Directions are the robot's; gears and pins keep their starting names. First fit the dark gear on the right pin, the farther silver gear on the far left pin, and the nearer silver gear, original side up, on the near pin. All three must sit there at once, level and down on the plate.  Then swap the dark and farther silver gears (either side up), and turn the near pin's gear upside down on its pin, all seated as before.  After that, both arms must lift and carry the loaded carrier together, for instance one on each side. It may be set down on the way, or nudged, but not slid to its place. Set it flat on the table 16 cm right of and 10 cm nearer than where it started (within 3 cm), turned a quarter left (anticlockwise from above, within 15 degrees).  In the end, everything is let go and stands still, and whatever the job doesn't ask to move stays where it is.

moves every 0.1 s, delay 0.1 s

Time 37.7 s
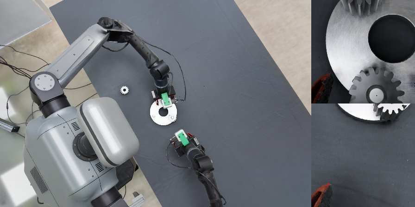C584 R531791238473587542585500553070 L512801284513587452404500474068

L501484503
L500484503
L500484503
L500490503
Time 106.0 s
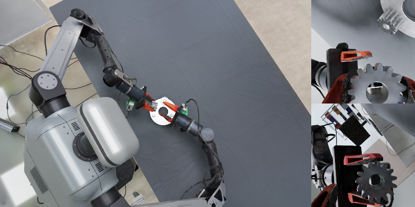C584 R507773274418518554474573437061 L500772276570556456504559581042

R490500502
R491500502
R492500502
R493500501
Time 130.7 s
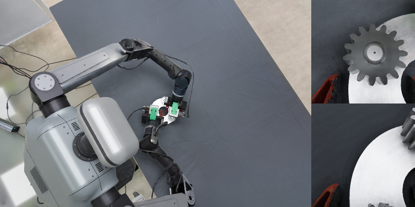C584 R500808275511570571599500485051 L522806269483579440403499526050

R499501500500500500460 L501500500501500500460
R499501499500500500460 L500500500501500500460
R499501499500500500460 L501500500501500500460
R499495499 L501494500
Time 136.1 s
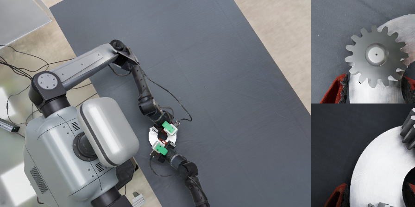C584 R503801231443570543559497581044 L517800249543580459433498426044

R504503480497489501490 L497501484499490498490
R502502483497492501490 L497500485499492498490
R503502483497492501490 L497500485499492498490
R504502481498490502490 L497500484499490498490
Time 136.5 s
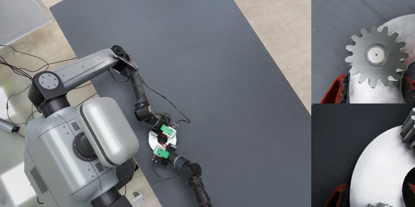C584 R504802226439571535547497588044 L516801246548580466444498417044

R504503479497489502490 L497501483499489498490
R503502484497492502490 L497500484499493498490
R503503484497492501490 L497501485499493498490
R504504482497490501490 L496501484499490497490
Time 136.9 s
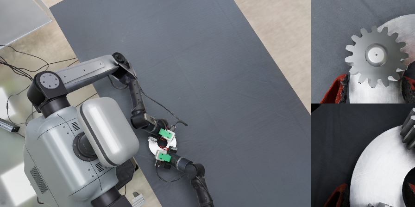C584 R505803221435571527535496594044 L515802243553580473456499410044

R504503479496488502490 L495503482499488498490
R502502483496492502490 L496501484499492499490
R501507490496497502490 L499505489499498498490
R501511493497499502490 L500510493
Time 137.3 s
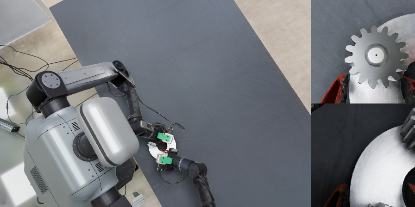C584 R507805217433571519523496597044 L514803240556580480467499406044

R499511493497500502490 L499511494
R499509494497500502490 L498508493
R499506495497500502514 L499504494500500499514
R501504495497500501511 L498502493499500499510
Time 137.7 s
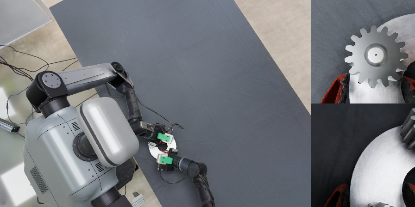C584 R507808217432571518523497597044 L514806239557580480467500406044

R501503495498500500508 L498501493498500499508
R501503496 L496502492
R502503496 L496502492
R502504496 L496502492
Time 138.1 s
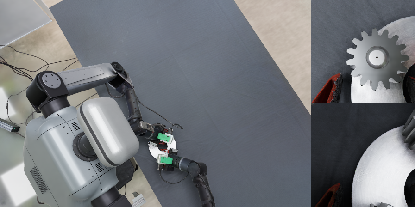C584 R507808216432571517522498597054 L514806240558579480467501406053

R501497496 L497496493
R501491497 L498489495
R501488499 L499488497
R503486498 L499486498499500497500
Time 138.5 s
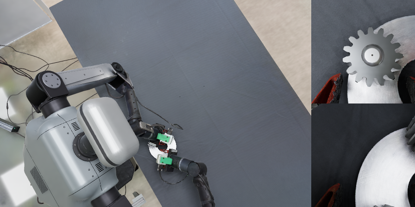C584 R506807216431571516522499598054 L514805239558579480467500405053

R506484498 L496485499498500496500
R507484499 L494485500498500495500
R507484499 L494487503498500495500
R507483498 L494488504498500495500
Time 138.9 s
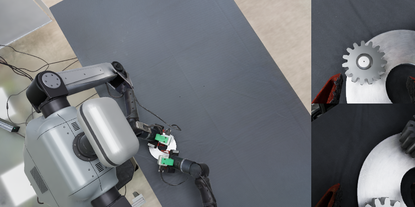C584 R508802215431571516522499598054 L513798238562575477466500406053

R506487498 L494492503499499497500
R507488498 L493493503499499497500
R508487498 L491491503498500497500
R510485498 L489491504498500497500
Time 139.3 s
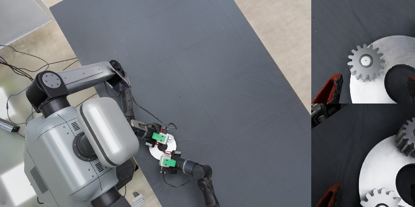C584 R510797214431571516522499598054 L511793239567570476467500406053

R511485498 L490491505499499496500
R511486498 L489491504499500496500
R511486498 L488491503498500496500
R508489498 L492494503
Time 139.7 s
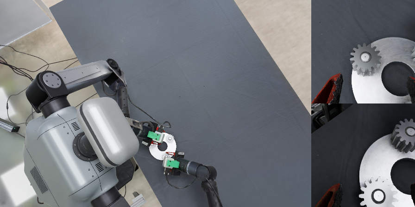C584 R513793214431571516522500598054 L508789240571566475466500406053

R505494499 L495499502
R502497499 L498501501
R501498499 L498501501
R501498500
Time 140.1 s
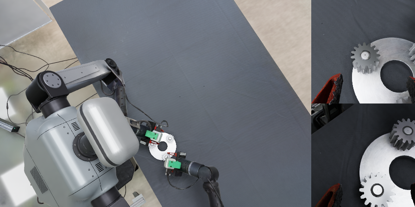C584 R514791213431571516522499598054 L506787240572564474467500406053

R501498500
R501498500
R502498500
hold
hold
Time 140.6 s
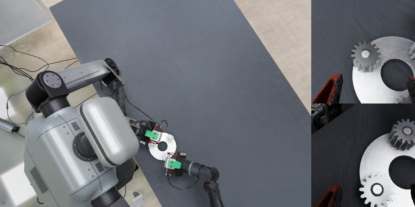C584 R515790213431571516522499597054 L506787241572564474467500406053

hold
hold
hold
hold
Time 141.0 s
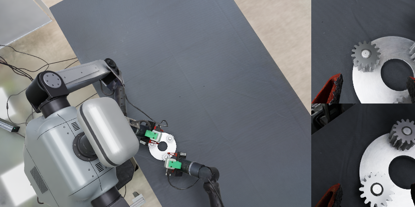C584 R515790213431571516522499597054 L506787241572564474467500406053

hold
hold
hold
hold
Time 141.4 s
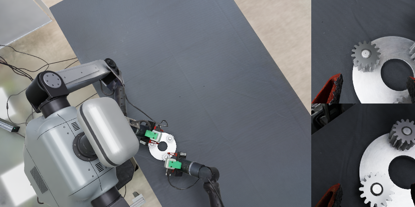C584 R515790213431571516522499597054 L506787241572564474467500406053

hold
hold
hold
hold
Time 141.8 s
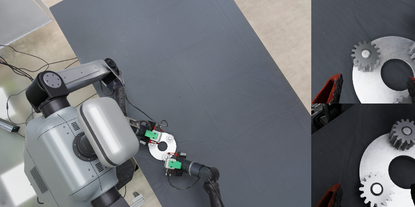C584 R515790213431571516522499597054 L506787241572564474467500406053

done
